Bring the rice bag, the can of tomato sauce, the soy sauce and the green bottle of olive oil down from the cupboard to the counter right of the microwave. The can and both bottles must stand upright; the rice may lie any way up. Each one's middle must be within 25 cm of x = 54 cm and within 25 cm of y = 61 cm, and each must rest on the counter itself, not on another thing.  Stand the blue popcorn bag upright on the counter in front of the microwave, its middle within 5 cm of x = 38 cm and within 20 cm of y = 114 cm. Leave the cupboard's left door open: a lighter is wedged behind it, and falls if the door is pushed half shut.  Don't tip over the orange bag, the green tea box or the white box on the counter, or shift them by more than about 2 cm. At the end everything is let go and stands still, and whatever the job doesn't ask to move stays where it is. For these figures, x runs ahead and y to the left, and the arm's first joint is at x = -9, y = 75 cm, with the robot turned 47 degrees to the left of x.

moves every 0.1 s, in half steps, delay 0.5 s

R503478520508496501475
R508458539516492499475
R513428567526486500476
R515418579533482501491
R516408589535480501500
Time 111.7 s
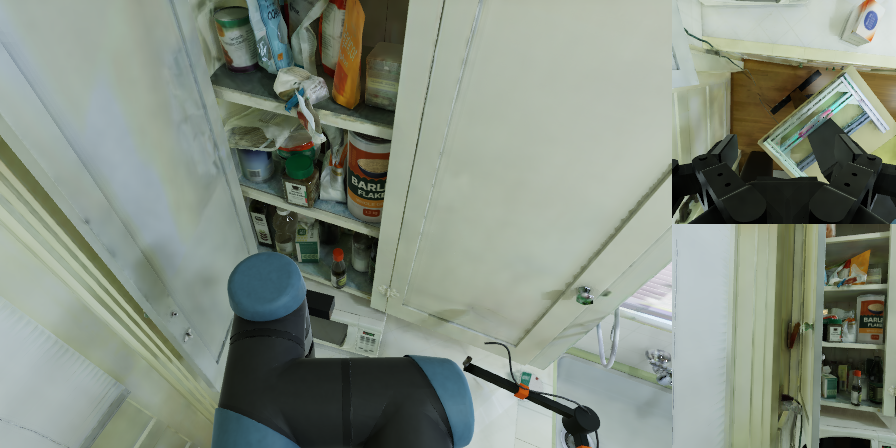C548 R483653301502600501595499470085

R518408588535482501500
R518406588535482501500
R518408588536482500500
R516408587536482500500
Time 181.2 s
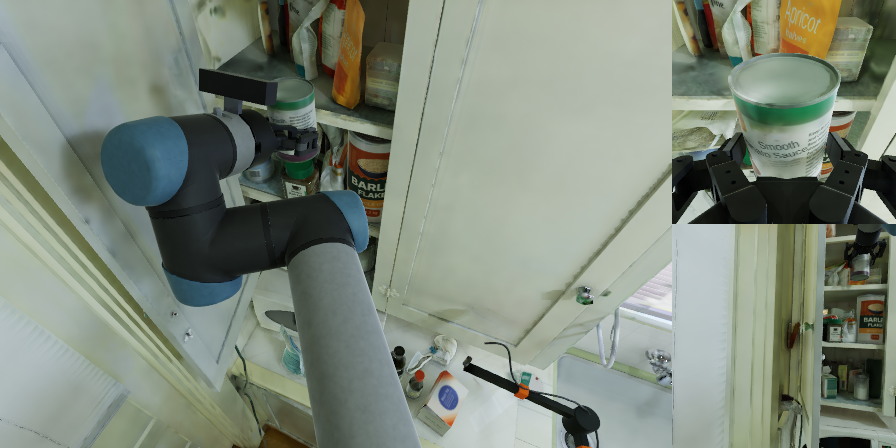C548 R484585374538543582591500458071

R500504502
R500506502
R500504502
R500504502
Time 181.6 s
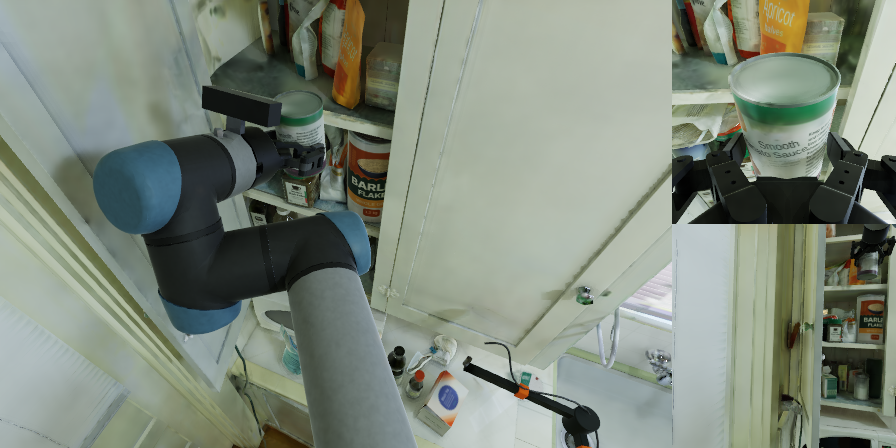C548 R485586370540542581590500455071

hold
R499522508
R501580530496508503490
R503664554493518507490
R508748565489530510490
R516816552489536510490
R514718526493524505490
R522740498495528505490
R535782464496534503490
R531748465496530503490
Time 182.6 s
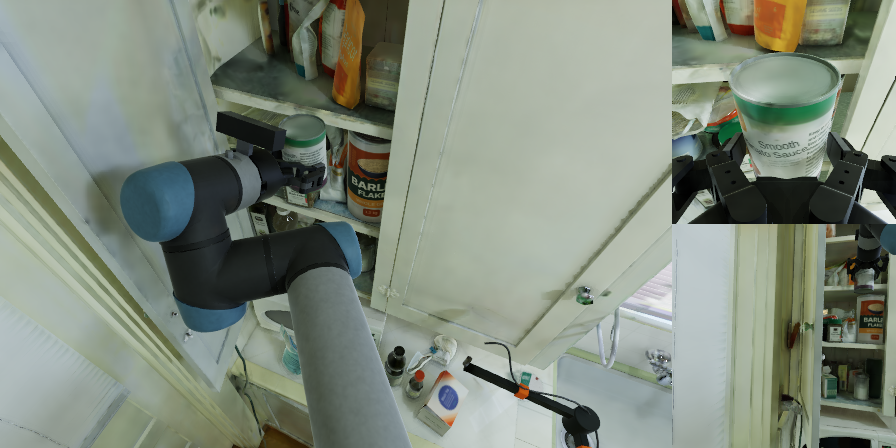C548 R486611378546547575585502447071

R540734431498530498490
R551742391499534496490
R547712399499528496490
R550670383501526494490
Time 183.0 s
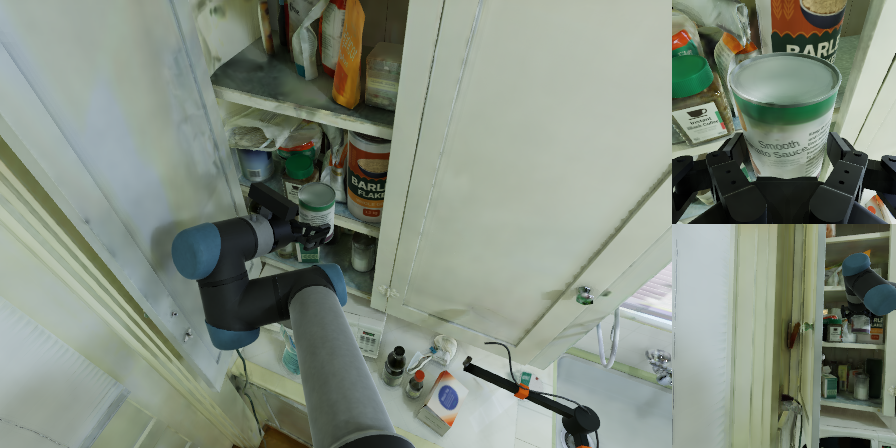C548 R489652381556551565575502434071

R556656357503526491490
R575684308504532487490
R564624330506524489490
R550578366504518489490
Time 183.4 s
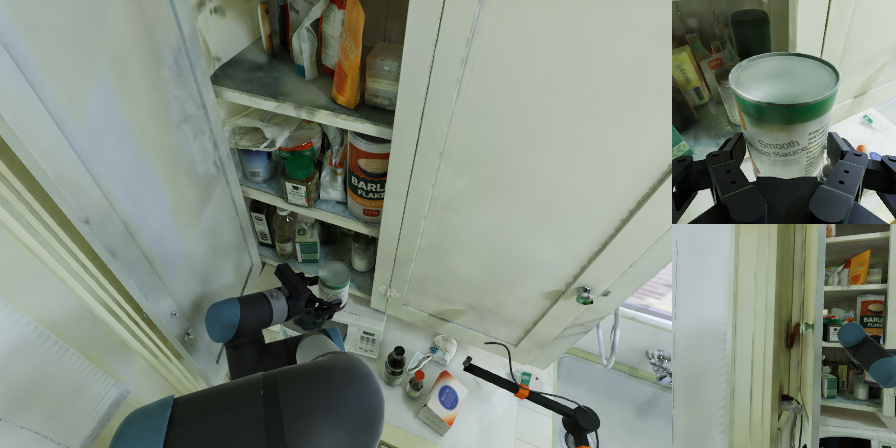C548 R497700366569551551559501419071

R531540416503512493490
R514514463501504496490
R502502489
hold
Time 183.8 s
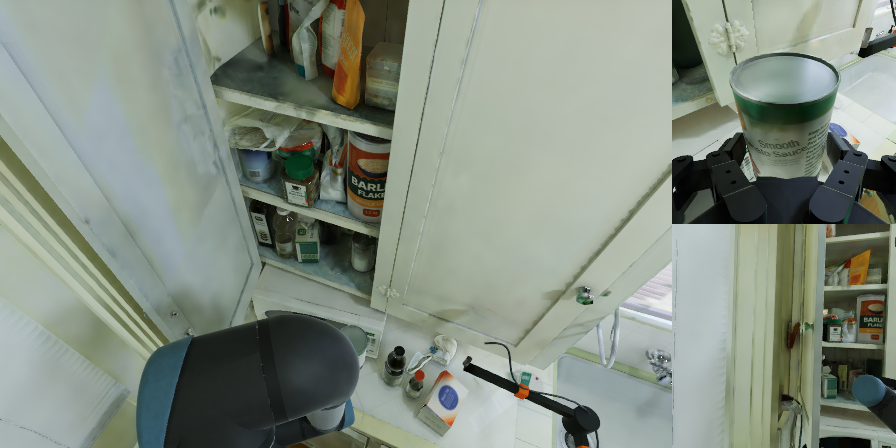C548 R508729339579546539544500410071

hold
hold
hold
hold
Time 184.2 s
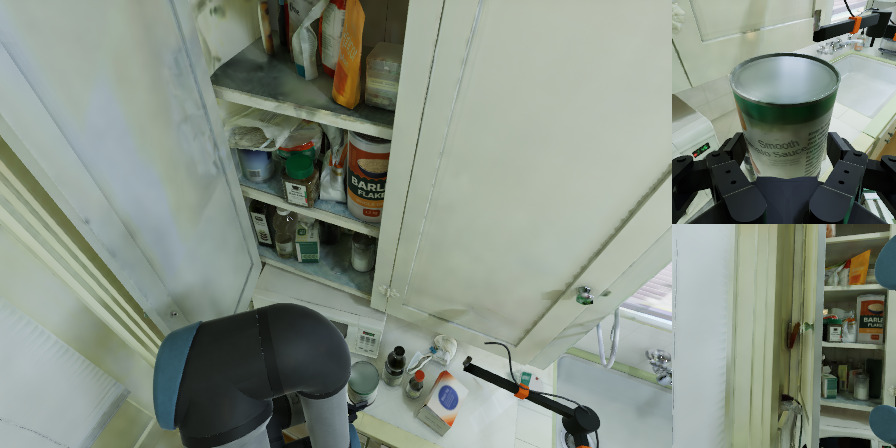C548 R513736325583542535539500408071

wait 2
R503510508
R508536525500504500490
R516576550500508500490
R527618567500510500490
R540656575500512500490
R553686566500512502490
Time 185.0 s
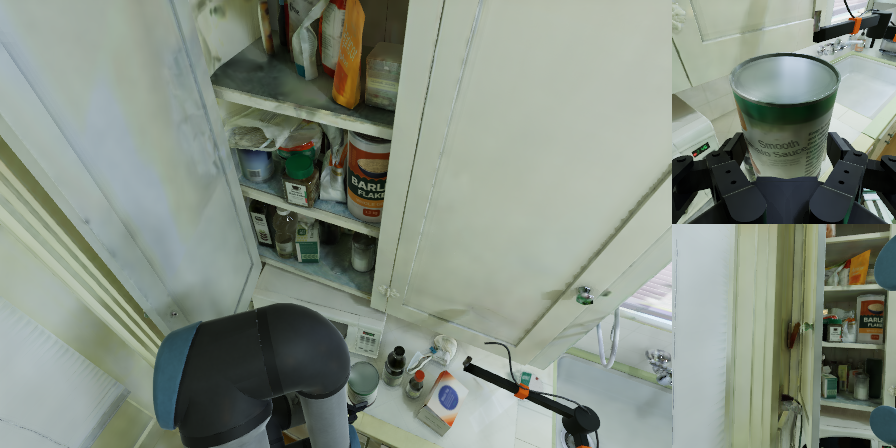C548 R513737325584542535539500408071

R563706551500514502490
R569716527500514500490
R572714505500514500490
R568698483500514500490
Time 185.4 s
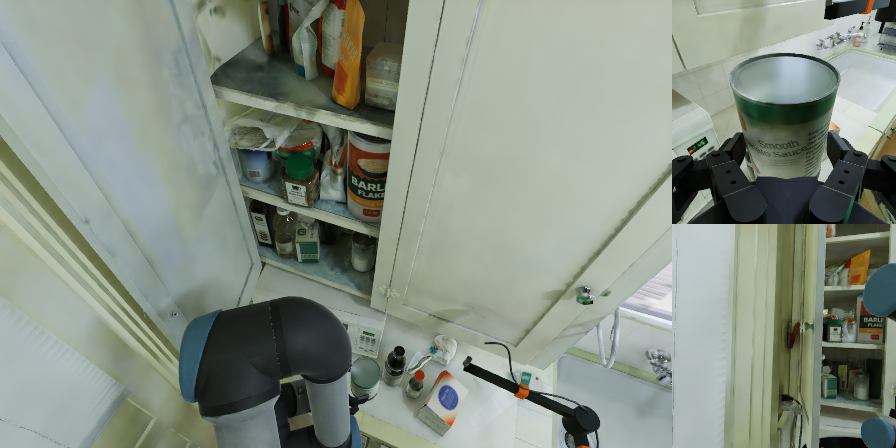C548 R518755336586542531534500406071

R560670468500512500490
R545628466500508500490
R528580475
R513534490
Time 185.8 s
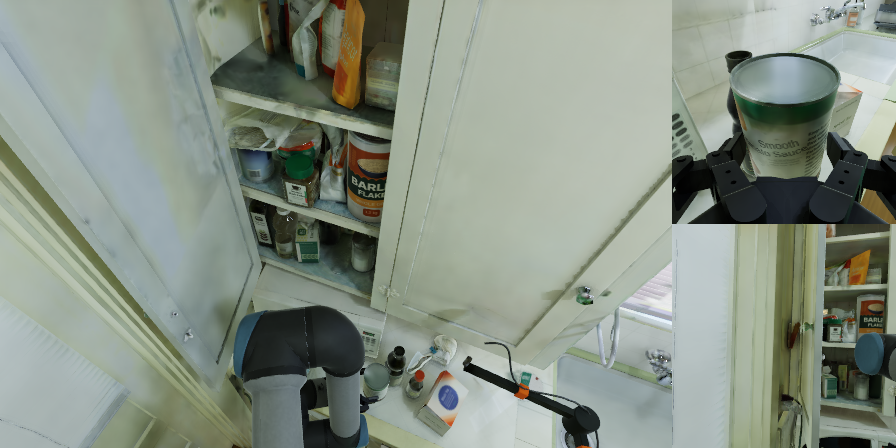C548 R530794342588542523525500403071

R504510499
hold
hold
hold
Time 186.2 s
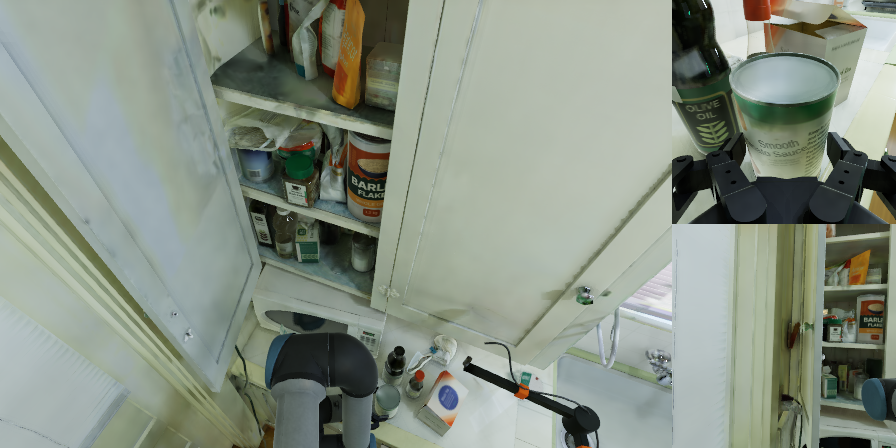C548 R539819337589542518520500402071

hold
R500500502500502500515
R500498500500502500515
R500498500500502500515
R500498502500500500510
R486482500500498502500
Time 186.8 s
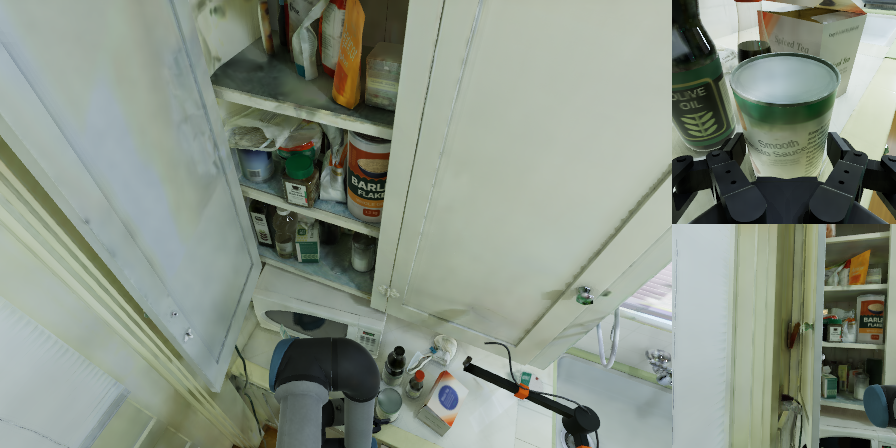C548 R539821336589542518520500402071

R471466497
R458452492499496504500
R456450493
R454448491499494504500
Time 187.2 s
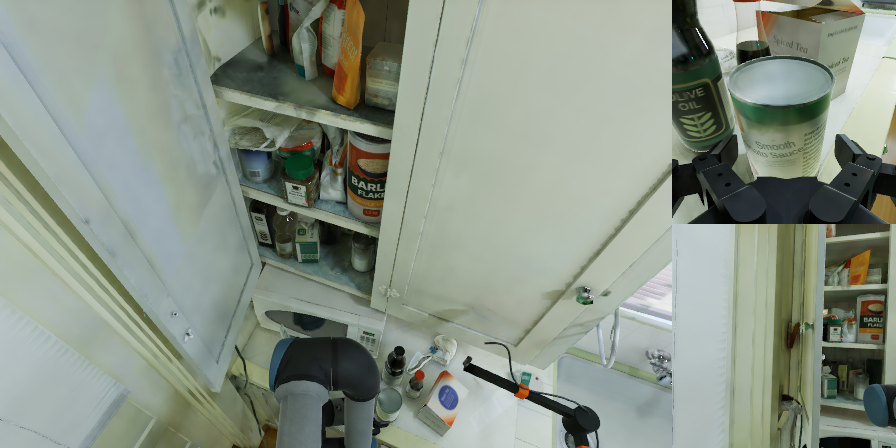C548 R539821336589542517519500402085

R454448491
R458452492498496502500
R463456494500496502500
R477474496
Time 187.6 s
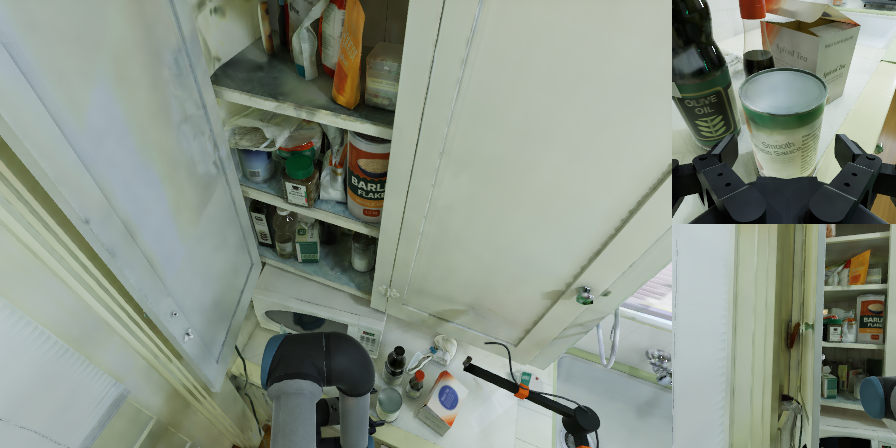C548 R533813335588544519521500402085

R489488498
hold
hold
hold
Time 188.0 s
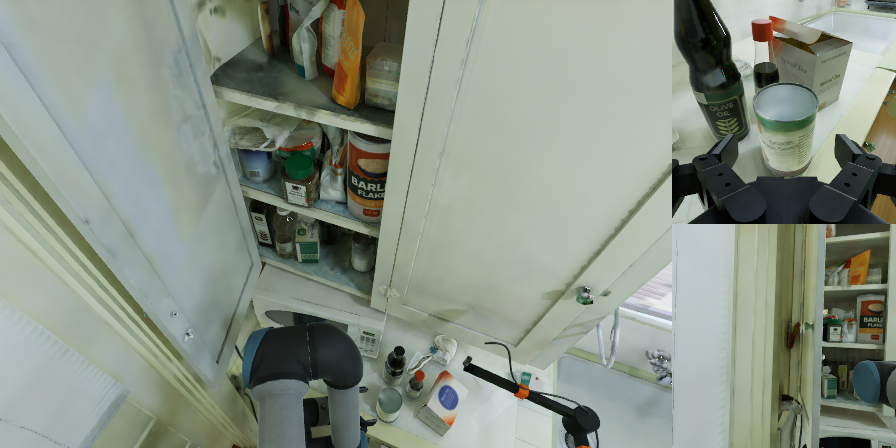C548 R526806334587545521523500403085

hold
hold
hold
hold
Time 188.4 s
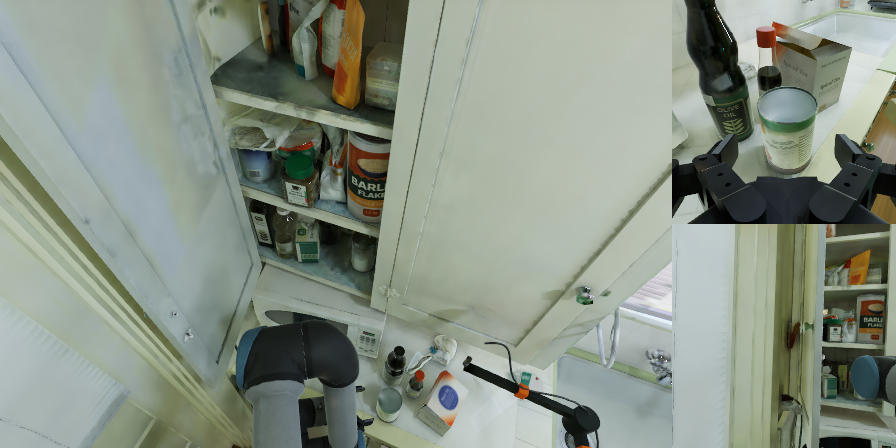C548 R524803334586545522525500403085

hold
hold
hold
hold
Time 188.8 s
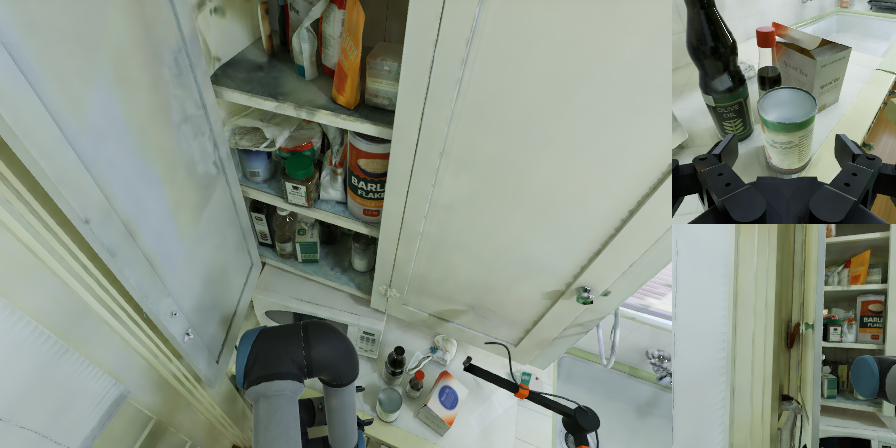C548 R524803334586545522524500403085

hold
hold
hold
hold
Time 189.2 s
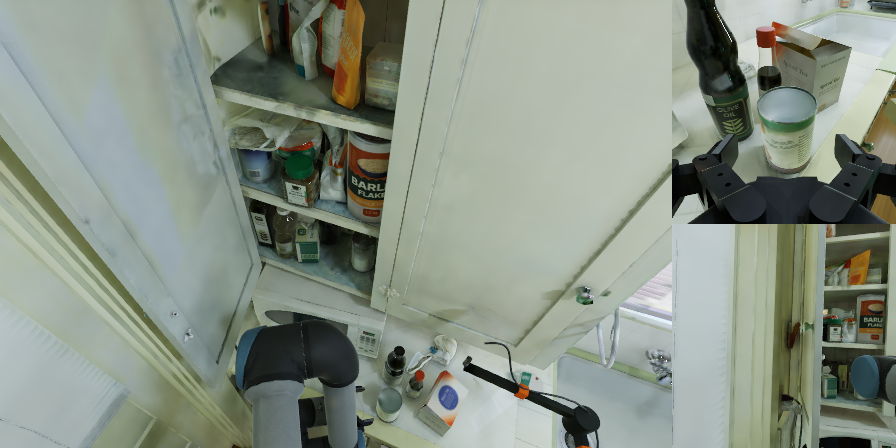C548 R524803334586545522524500403085

done
